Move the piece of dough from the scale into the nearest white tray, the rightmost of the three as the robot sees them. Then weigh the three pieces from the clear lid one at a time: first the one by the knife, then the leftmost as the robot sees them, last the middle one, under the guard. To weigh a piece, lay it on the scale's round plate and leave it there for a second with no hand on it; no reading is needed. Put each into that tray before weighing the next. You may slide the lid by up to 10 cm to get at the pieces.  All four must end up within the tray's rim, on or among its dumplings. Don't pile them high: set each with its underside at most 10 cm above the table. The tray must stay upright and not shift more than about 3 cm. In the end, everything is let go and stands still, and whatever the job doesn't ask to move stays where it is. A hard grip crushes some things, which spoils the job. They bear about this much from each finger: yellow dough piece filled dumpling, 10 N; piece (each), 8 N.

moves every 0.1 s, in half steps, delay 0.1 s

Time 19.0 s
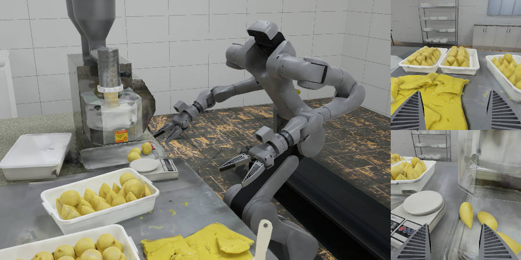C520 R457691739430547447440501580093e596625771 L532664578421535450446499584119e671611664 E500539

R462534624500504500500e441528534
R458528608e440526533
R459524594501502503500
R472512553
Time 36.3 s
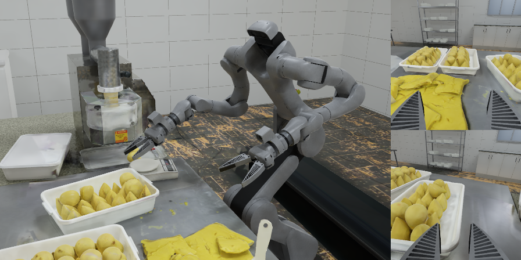C520 R432680665431541440432495573055e563653756 L532663578421535450446499584119e671611664 E500539

R578516614501498503500
R577516615501498503500
R574516616
R563522623502498501500
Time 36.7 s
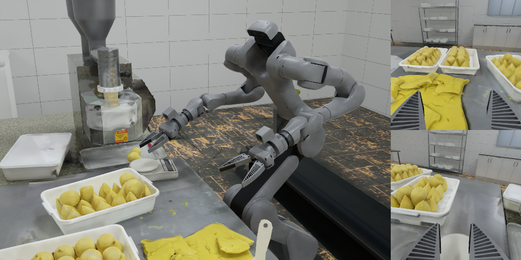C520 R446681688431538438431492572055e583638769 L532664578421535450446499584119e671611664 E500539

R552524626501498503500
R528532627501500503500
R506536628500500504500
R469542615
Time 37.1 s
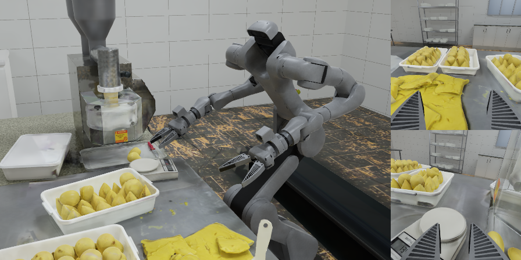C520 R454687713431537438430490571055e592628773 L532664578421535450446499584119e671611664 E500539

R439548603
R421538571
R416530549
R444508522
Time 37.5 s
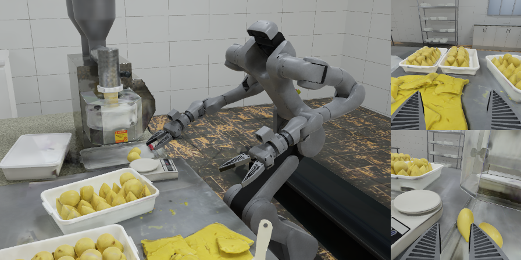C520 R444698733431538438431490571054e583634775 L532664578421535450446499584119e671611664 E500539

R475490506
R491488499
R493490500
R495490501
R495490501
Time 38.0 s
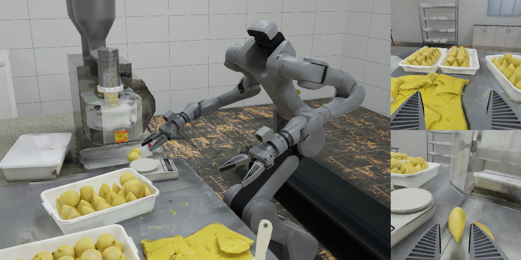C520 R440699734431537438431490571054e577637775 L532664578421535450446499584119e671611664 E500539

R496492500
R497496501
hold
hold
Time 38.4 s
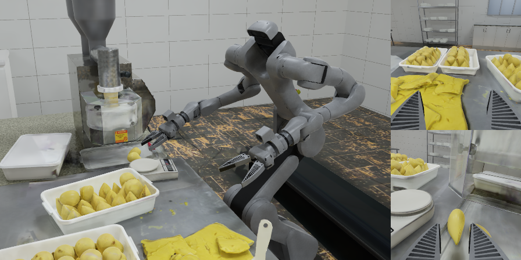C520 R439699734431536438431490571054e576638775 L532664578421535450446499584119e671611664 E500539

hold
R482514484
R463528468
R452540456500498500500
R445542455
R450534460
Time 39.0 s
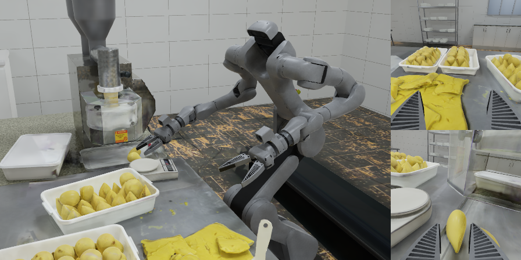C520 R432704728431536437430489571054e570643772 L532664578421535450446499584119e671611664 E500539

R460526466
R479516480
R493508493
R501508498
